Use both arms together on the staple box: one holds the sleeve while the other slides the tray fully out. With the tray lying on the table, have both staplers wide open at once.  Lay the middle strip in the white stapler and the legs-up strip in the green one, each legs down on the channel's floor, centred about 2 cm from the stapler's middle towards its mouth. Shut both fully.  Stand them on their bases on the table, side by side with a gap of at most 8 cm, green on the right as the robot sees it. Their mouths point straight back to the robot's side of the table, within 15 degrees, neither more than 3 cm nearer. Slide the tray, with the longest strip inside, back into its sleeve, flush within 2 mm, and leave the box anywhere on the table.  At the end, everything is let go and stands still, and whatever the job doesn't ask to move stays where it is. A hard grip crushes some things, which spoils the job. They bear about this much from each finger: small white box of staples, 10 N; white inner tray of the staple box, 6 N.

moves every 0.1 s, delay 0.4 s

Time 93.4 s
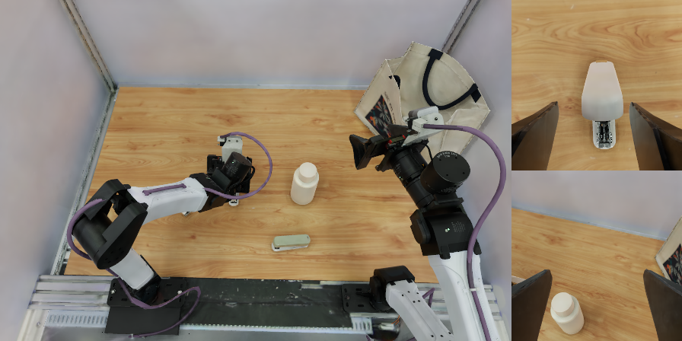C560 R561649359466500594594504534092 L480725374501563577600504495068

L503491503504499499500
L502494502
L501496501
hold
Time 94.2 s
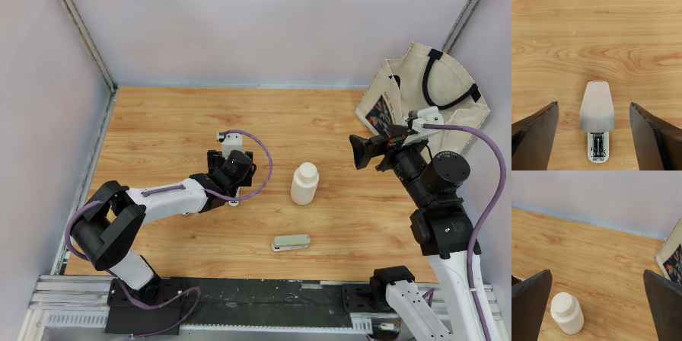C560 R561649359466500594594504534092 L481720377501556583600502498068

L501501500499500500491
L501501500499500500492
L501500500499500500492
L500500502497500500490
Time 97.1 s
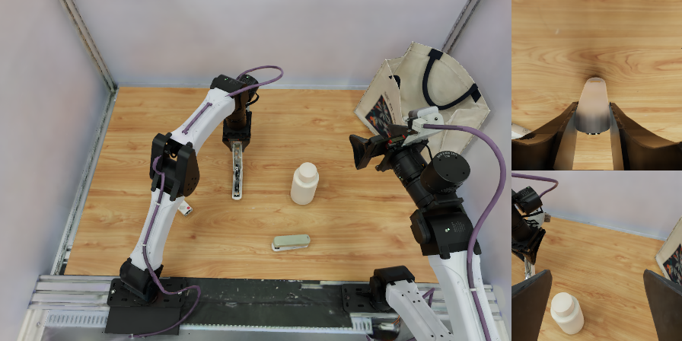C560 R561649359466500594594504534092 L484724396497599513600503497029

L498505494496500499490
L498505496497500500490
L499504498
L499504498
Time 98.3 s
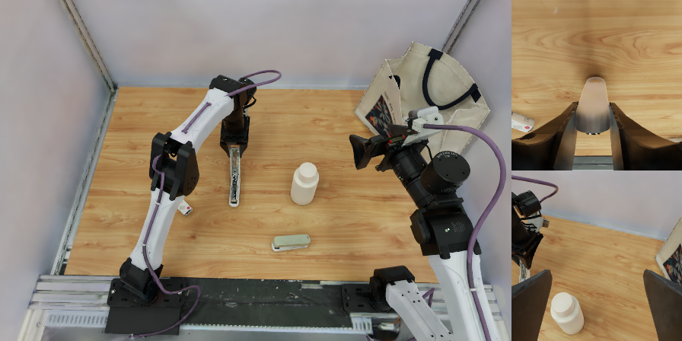C560 R561649359466500594594504534092 L482725392498600505600502496029

hold
hold
hold
L500498502
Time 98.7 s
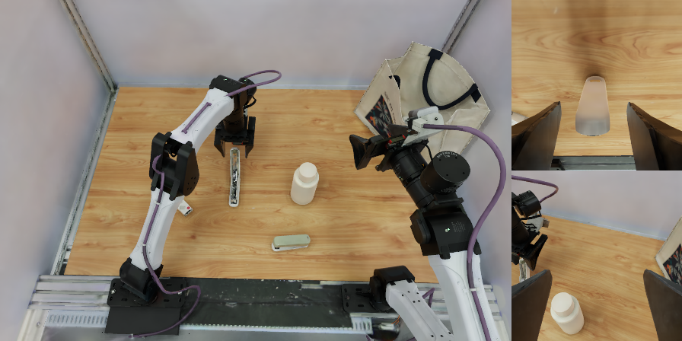C560 R561649359466500594594504534092 L483725392498600505600502496064

L500488490505500500500
L500478478509500500500
L500468466512500500500
L505451469519500497500
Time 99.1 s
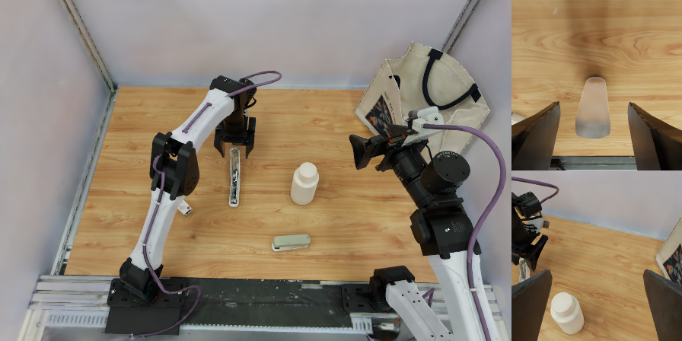C560 R561649359466500594594504534092 L482726392498600505600503496065

L519454475520508495500
L525469474515514496500
L529487473509520498500
L529499470505524501500
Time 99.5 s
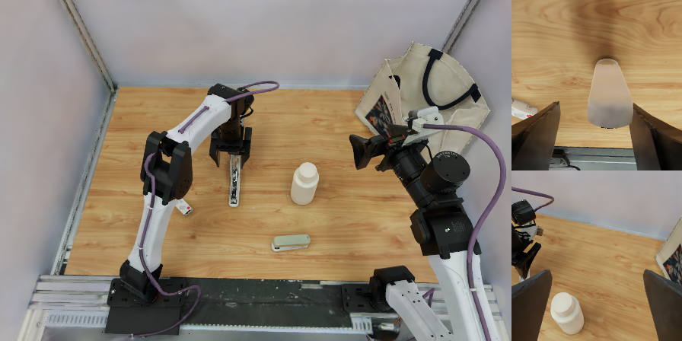C560 R561649359466500594594504534092 L479723381495600504600505494065

L528499469504526501500
L528493469504527500500
L527489469504527498500
L527488468504528498500
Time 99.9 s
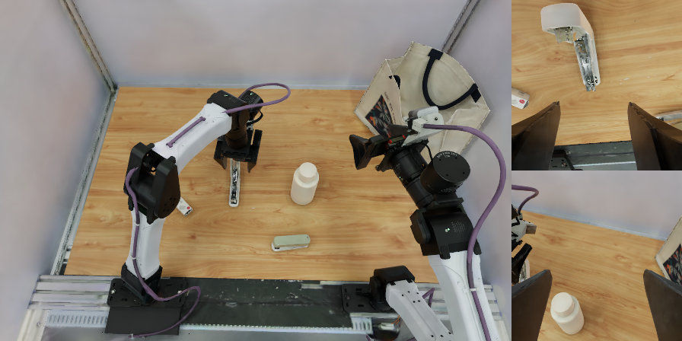C560 R561649359466500594594504534092 L488716372500599513598503478065

L527489466503528498500
L528490465503528498500
L529491464502528497500
L528491463501528497500
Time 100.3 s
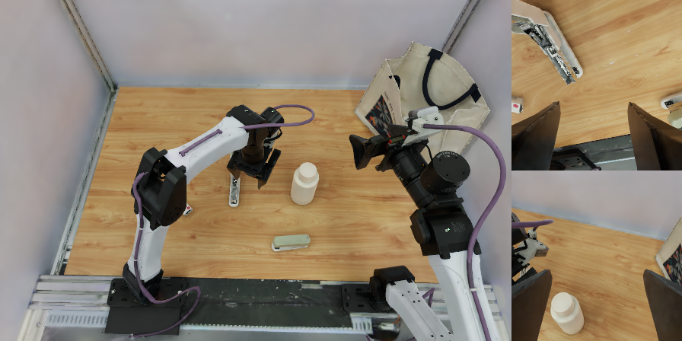C560 R561649359466500594594504534092 L496717362502599513588505454065

L528492464501528497500
L528493464501528498500
L529496464500528498500
L530498464500528498500
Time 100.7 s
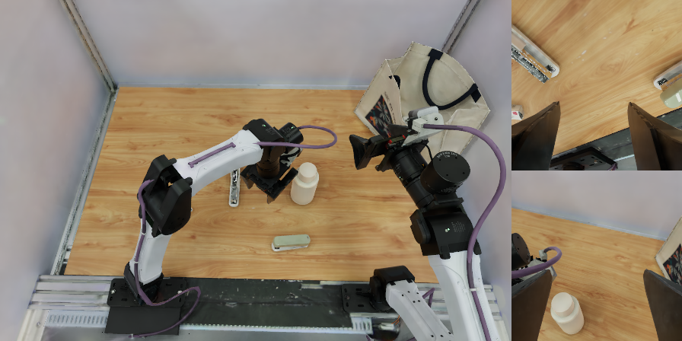C560 R561649359466500594594504534092 L505717352505599511572505431065

L529505466499527498500
L526511469499525499500
L522512475499521500500
L520511481500517498500
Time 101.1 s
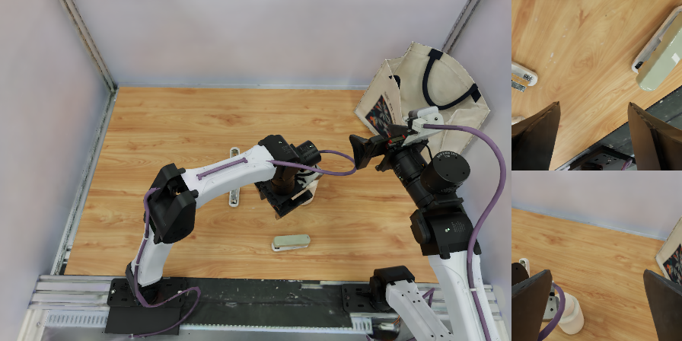C560 R561649359466500594594504534092 L514716341508599509551504414065

L519509485500514497500
L517507487501511496500
L515507488500509497500
L514508489500508498500
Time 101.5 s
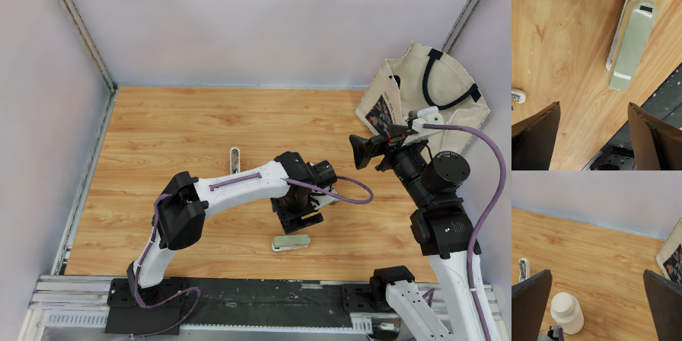C560 R561649359466500594594504534092 L519720332507600505531503405065

L512508489500507498500
L512507490500507498500
L513505489500507497500
L512505490500506497500
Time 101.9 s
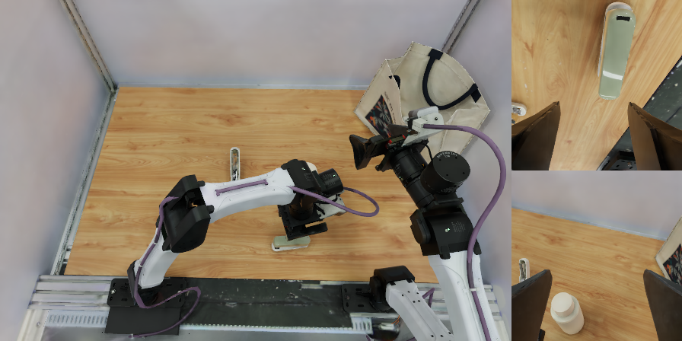C560 R561649359466500594594504534092 L522722330509599505523503403065

L510504491500505497500
L509503493500503497500
L507501494500503498500
L506501494
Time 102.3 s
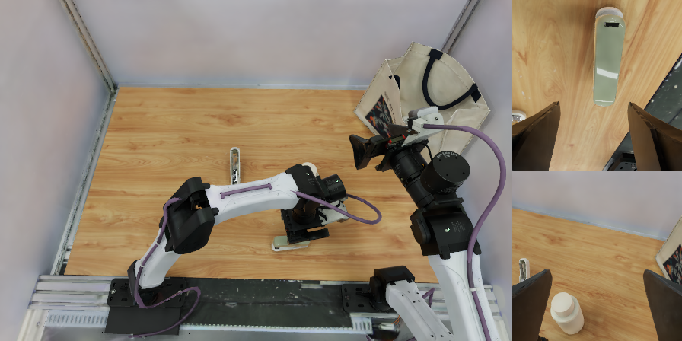C560 R561649359466500594594504534092 L523724328508600504518502402065

L506501494
L506501494
L505501495
L504500497
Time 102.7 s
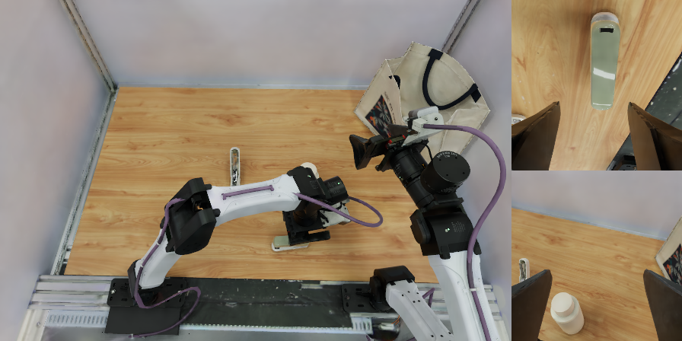C560 R561649359466500594594504534092 L524724327509599504516503401065

L502500500
hold
hold
hold
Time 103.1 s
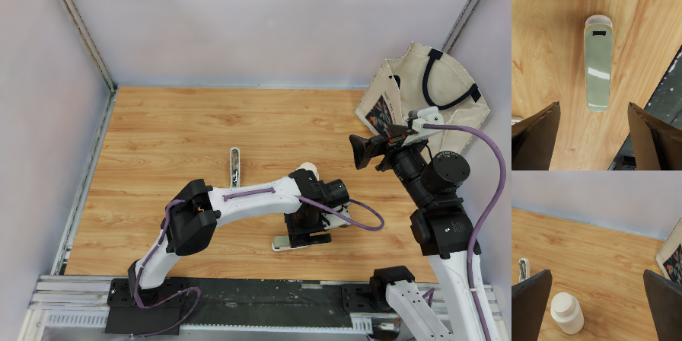C560 R561649359466500594594504534092 L525724326510599504514502401065

hold
L502515499
L503527498
L503530497
L500533497
L501529497
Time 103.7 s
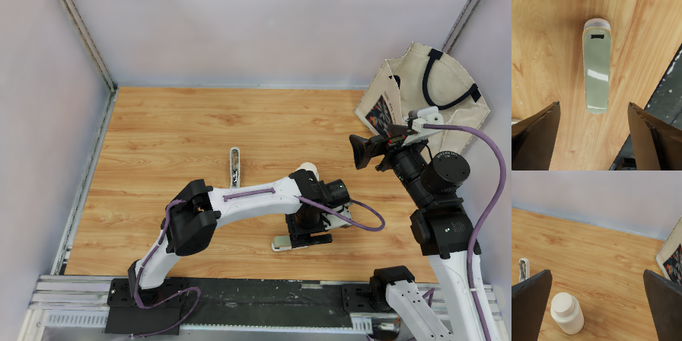C560 R561649359466500594594504534092 L526724326511599504514502401065

L501525498
L500518498
L500517498
L499515498
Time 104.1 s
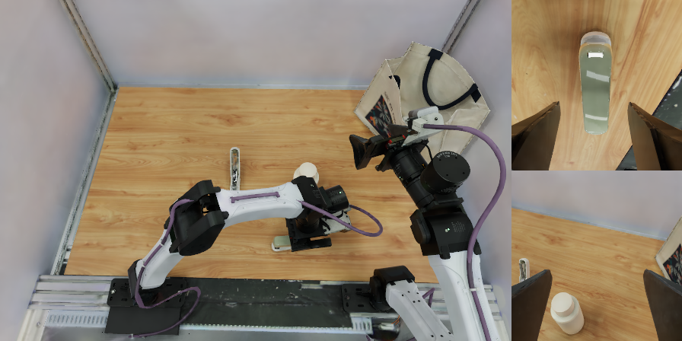C560 R561649359466500594594504534092 L526733326510599504514502401065

L498516498
L497516497
L497516497
L497515497
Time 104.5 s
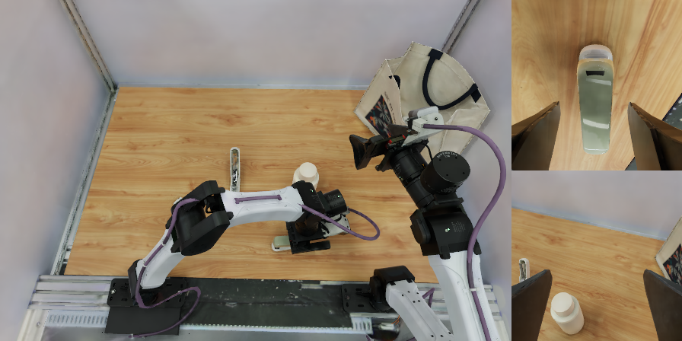C560 R561649359466500594594504534092 L527737326512599504514502401065

L497514497
L496512497
L496509497
L495506497
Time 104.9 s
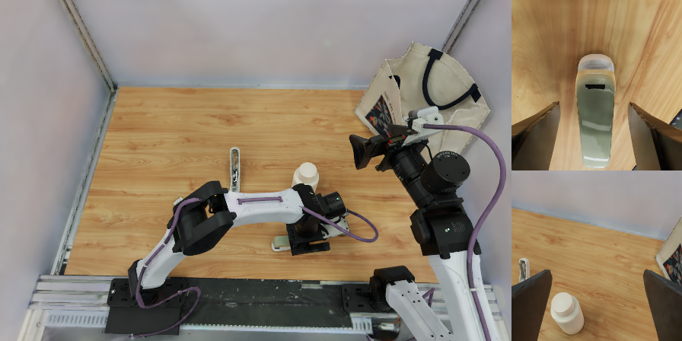C560 R561649359466500594594504534092 L527740326512599504514502401065

L495505497
L494505497
L494505497
L495504497
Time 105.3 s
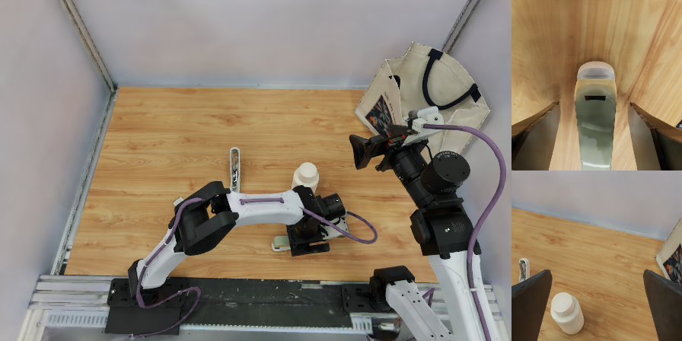C560 R561649359466500594594504534092 L528742326512599504514502401065

L498502498
hold
hold
hold
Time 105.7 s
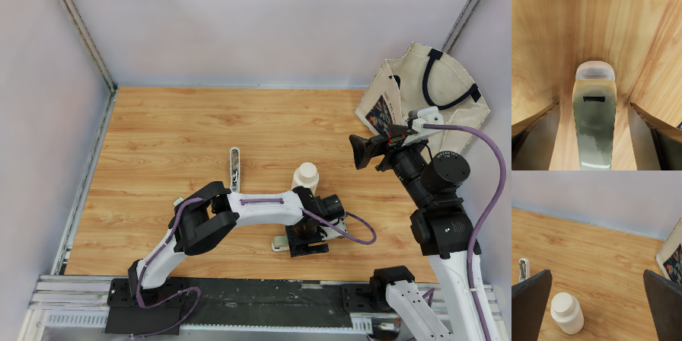C560 R561649359466500594594504534092 L527743326511599504514502401065

hold
L499500500500499500460
L500500500500500500460
L500500500500500500469
L500499500500500499493
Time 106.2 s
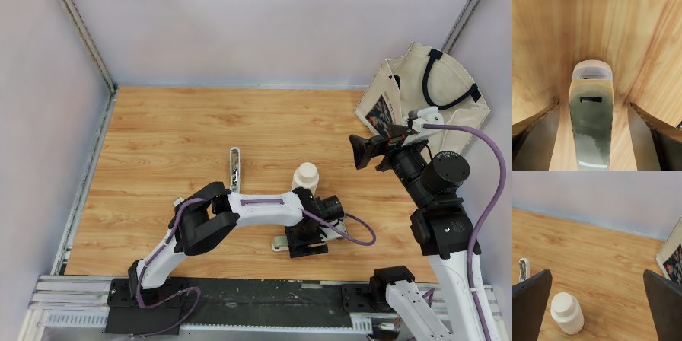C560 R561649359466500594594504534092 L526743325511599504514502401065

L501499500500500499493
L500500500500500499494
L500484501500499499504
L500468502
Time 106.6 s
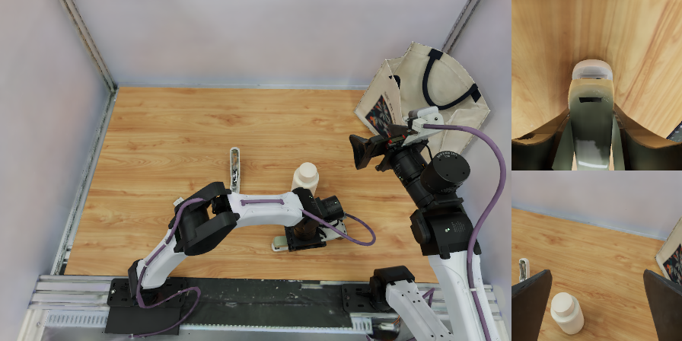C560 R561649359466500594594504534092 L526744325511599504514502401030

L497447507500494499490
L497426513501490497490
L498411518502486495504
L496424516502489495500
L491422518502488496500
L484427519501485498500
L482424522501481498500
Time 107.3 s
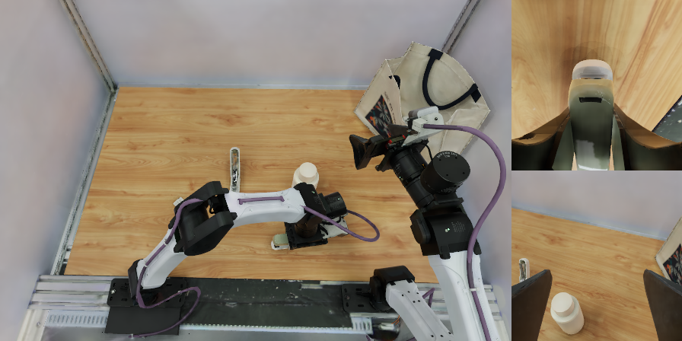C560 R561649359466500594594504534092 L526734326509600503519501402029

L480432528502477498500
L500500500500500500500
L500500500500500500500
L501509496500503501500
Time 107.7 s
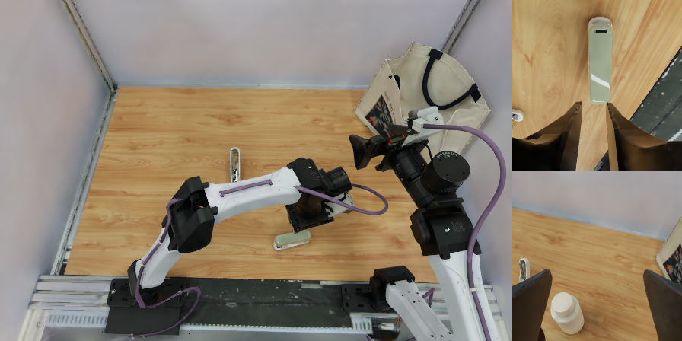C560 R561649359466500594594504534092 L527713331515599506531501405023

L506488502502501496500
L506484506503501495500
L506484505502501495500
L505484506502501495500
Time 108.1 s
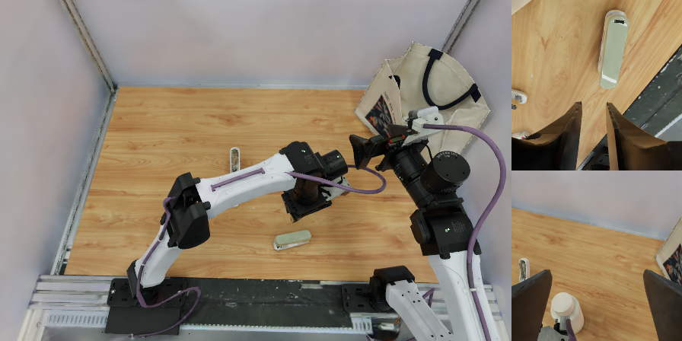C560 R561649359466500594594504534092 L525712333512599505537500407023

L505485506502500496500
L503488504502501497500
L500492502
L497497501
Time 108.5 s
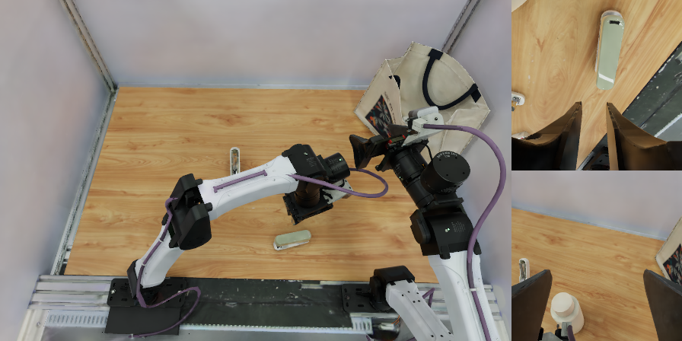C560 R561649359466500594594504534092 L526711333514599506537500407023

L496498501
L497498501
L498498501
L498498501
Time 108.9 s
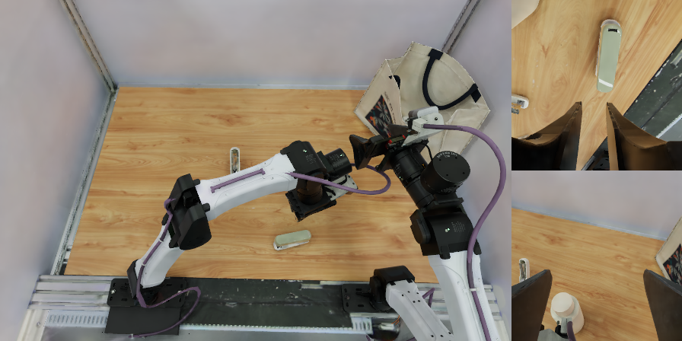C560 R561649359466500594594504534092 L528708334517598507536501407023

L499498501
L499498501
L499498500
hold
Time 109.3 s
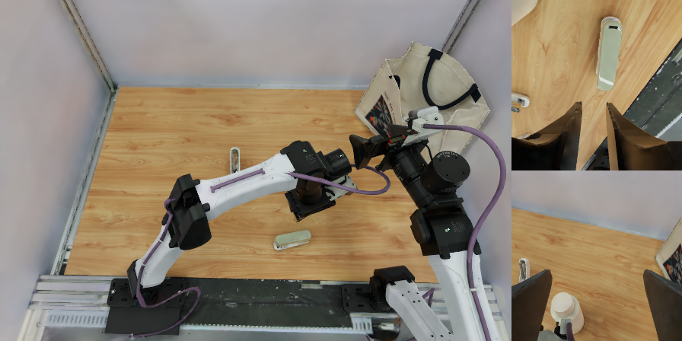C560 R561649359466500594594504534092 L527708334516598507536501407023

R501515497494501498500
R503530493488501496500
R503534492486501495500
R504544490482502493500
R505550489480502492500 L499503500
R505546490482502492500 L500503500
R506550489481502491500 L500503500
R505539492485502493500
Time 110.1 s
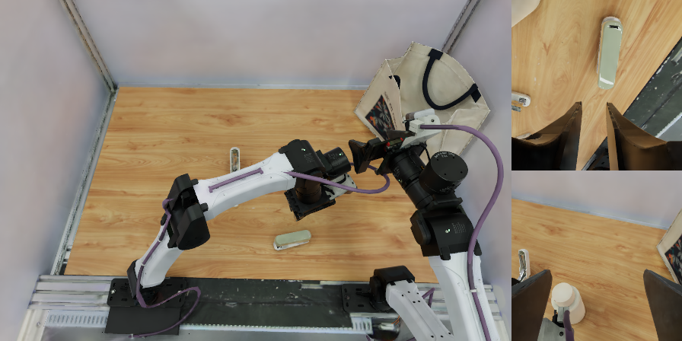C560 R562655357467509594594506533092 L527707334517598507536501407023

R504530494489501494500 L500502500
R503520496493501496500
R502515498495501497500
R502513499496500497500
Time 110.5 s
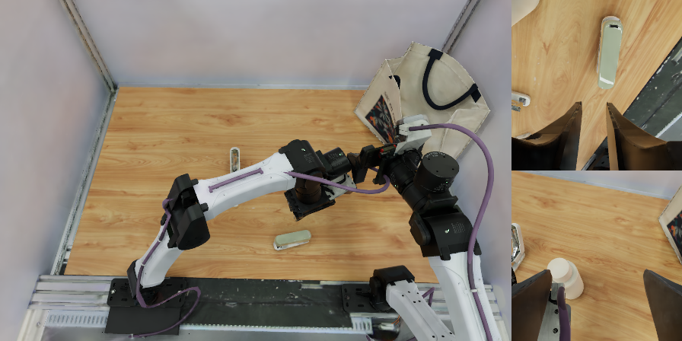C560 R562664355468523592595506531092 L527707334517598507536501407023

R501512499496500497500
R501511499497500498500
R501507500
R500504500
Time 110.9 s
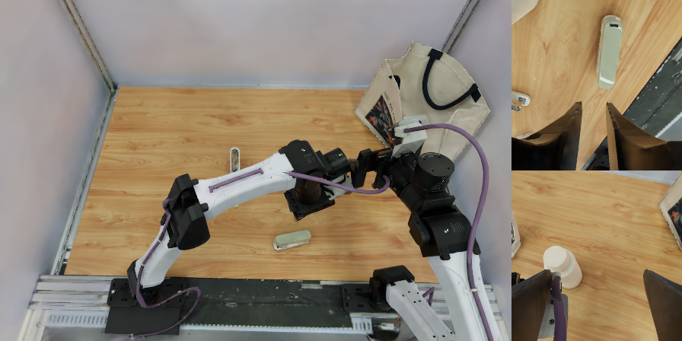C560 R563667354470528591595505530092 L527708334517598507536501407023

hold
hold
hold
R514499499497506499460
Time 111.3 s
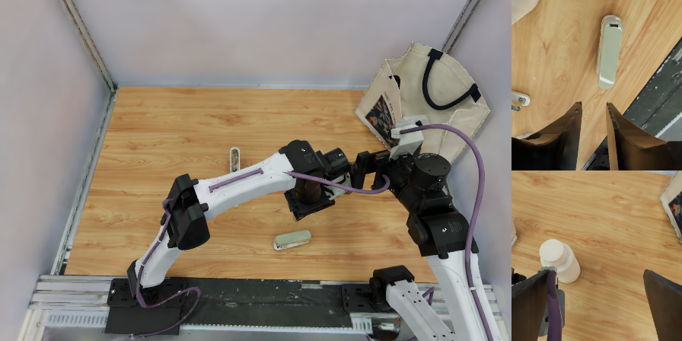C560 R563670354471532590595505529092 L527708334517598507536501407023

R528500498494513498460
R541499497492519498470 L501512496499501502540
R548493496492523498500 L502523492499503503540
R546490495494522498500 L502531489499504504531
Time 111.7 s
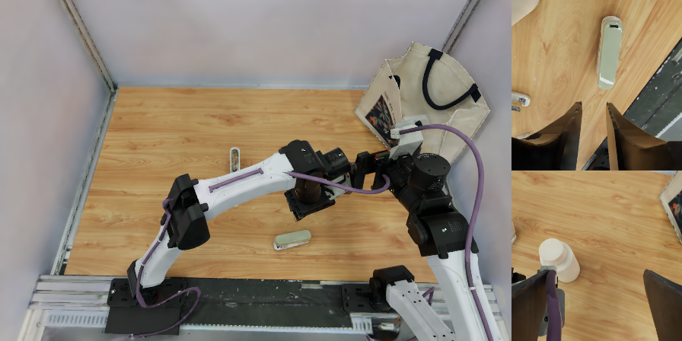C560 R563670354471532590595504529080 L527708334517598507536501407023

R540491494494519498500 L504530489500505503500
R534493494495516499500 L507524490500505501500
R523493495497511499500 L509515492501505500500
R518492496498509500500 L508513493501504500500
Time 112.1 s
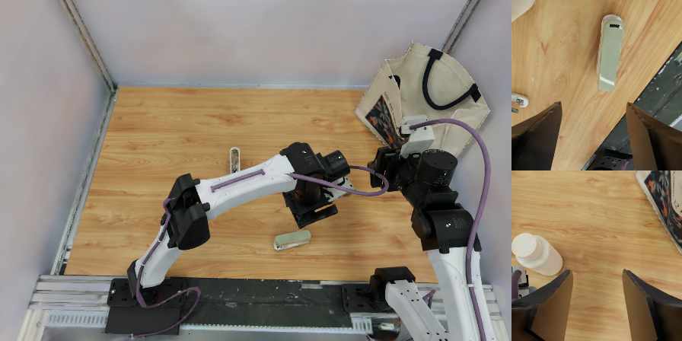C560 R576672353490541590599503510050 L526713333514599506536501407063

R515490497499508499500 L506514494500504501500
R517488498500508499500 L504516493500504502500
R516488498500508499500 L503516493500504503500
R515489498500507500500 L503516493500504503500
